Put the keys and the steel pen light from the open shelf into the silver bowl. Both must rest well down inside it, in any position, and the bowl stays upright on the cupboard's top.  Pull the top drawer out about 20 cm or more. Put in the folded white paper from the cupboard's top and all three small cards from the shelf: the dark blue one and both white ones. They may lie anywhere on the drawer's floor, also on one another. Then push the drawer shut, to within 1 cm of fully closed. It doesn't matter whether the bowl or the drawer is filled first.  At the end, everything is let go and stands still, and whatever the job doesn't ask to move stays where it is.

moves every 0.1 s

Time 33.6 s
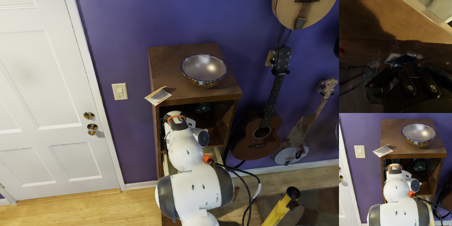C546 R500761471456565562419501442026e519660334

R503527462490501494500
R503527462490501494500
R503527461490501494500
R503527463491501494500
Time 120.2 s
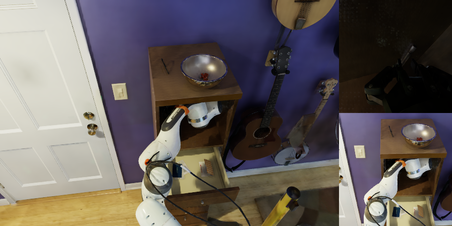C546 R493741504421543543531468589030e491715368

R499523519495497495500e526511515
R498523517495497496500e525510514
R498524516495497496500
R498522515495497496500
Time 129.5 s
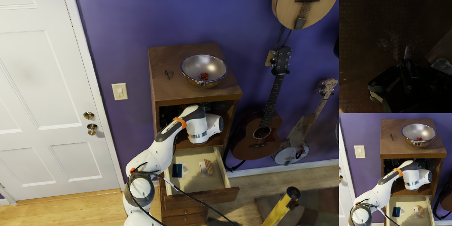C546 R495745484424540550540468586012e473714356

R520498444500507503490
R518499452500506503490
R516499453500506503490
R515500456500505503490
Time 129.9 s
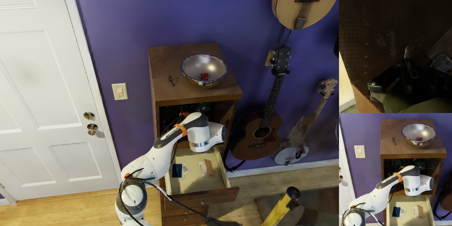C546 R497745474425539554543467584012e467712349

R515500458499505503490
R515500461499505503490
R514500466499504503490
R512501473499503503490
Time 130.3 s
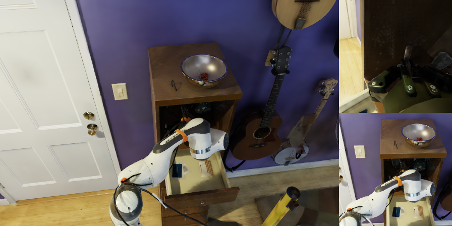C546 R499745466427539556545467583012e464712344

R511501476499503502490
R511501478499503502490
R510500478500503502490
R510500478500503503490
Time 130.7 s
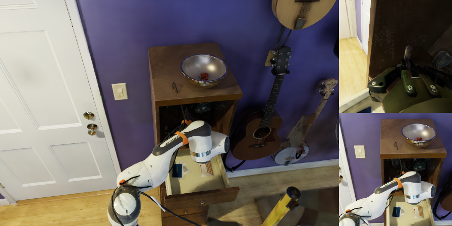C546 R500745463427539557546467582012e463711342

R510500478499503503490
R510500479499503503490
R510500482499502502490
R509500484499502502490
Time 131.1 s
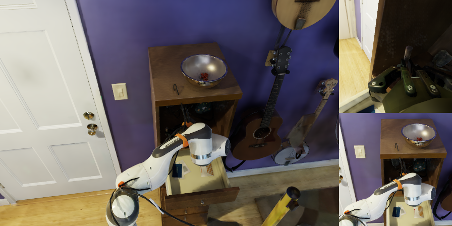C546 R500744460428538557547467582012e462711341

R509501486499502502490
R509501488499502502490
R508501488499502502490
R508501488499502502490
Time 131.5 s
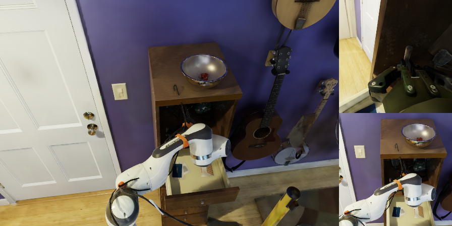C546 R501745459428539557548467582012e462710340

R507500490500502503490
R504498494
R502498498
hold
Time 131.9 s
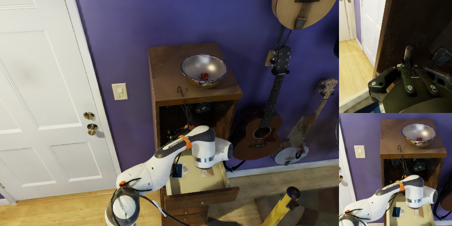C546 R502744456427537558549469581012e462707339

R500501503
R500502503
R501503504
R501504503
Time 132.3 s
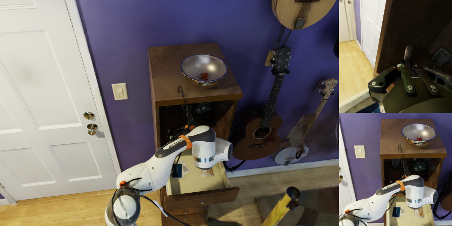C546 R502744456427536559550469581012e462706339

R501503503
R500503503
R500501502
R500501502
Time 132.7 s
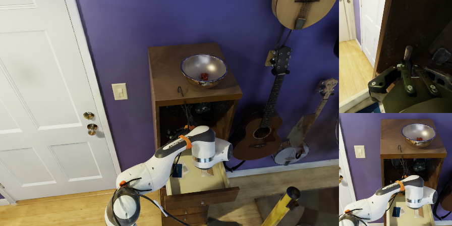C546 R502745457428536559550469581012e462706339

hold
hold
hold
hold
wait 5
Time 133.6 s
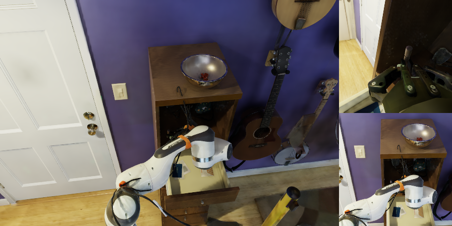C546 R502745457428537559549468581012e462706339

hold
R501498501
R501498501
R500498501
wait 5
Re504486498
Re509473495
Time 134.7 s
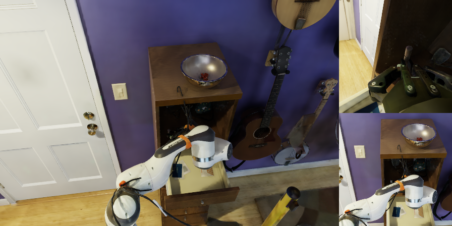C546 R502745457428537559550468581012e462706339

Re515459492
R499499498e521447489
R497496497e526439486
R496494497e530437485
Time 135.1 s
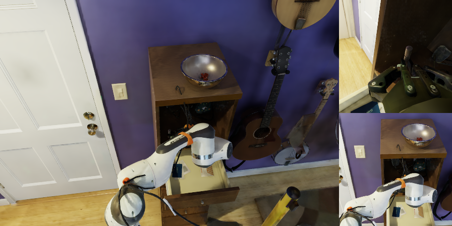C546 R503746458429539559550468581012e466697337

R496494497501498502490e533440485
R497496498e534446486
R499497499e535453488
Re534459489
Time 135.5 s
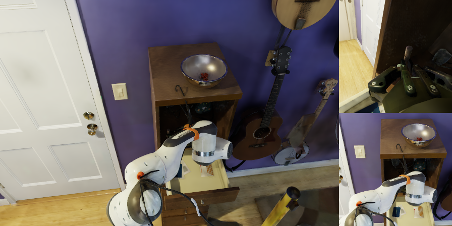C546 R502744457427537558549468581012e476680333

R501501500e533464490
R502503501e533468490
R501503500e534470490
R502503500e536472490
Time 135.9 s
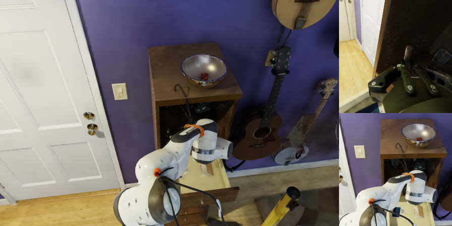C546 R502744457427537558549468581012e487670330

R501502500e539473490
Re542474490
Re544475490
Re547477490
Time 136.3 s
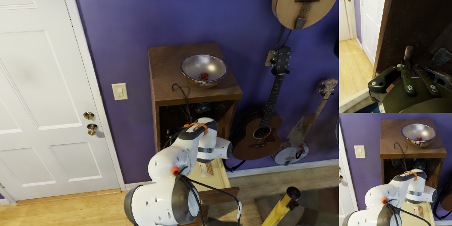C546 R502745457428538558549468581012e498663327

R502499500e549479491
R503499500e550482492
R503499500e551485493
R503500500e551487493
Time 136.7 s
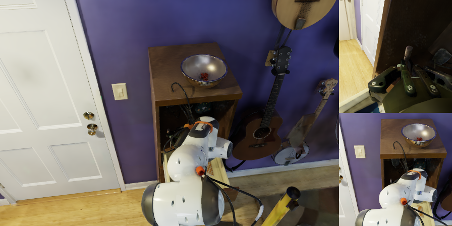C546 R502744457428537558549468581012e512657325

R502501500e550490493
R501502499
R501503498
R501507497
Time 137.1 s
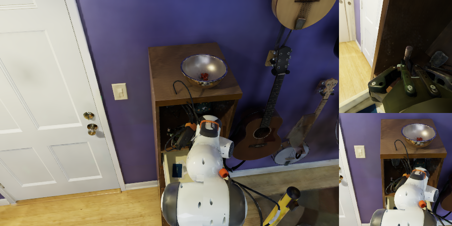C546 R502741458427535559549467581012e524655323

R499513497498501498490
R498515497497501498490
R499513498
R501508500
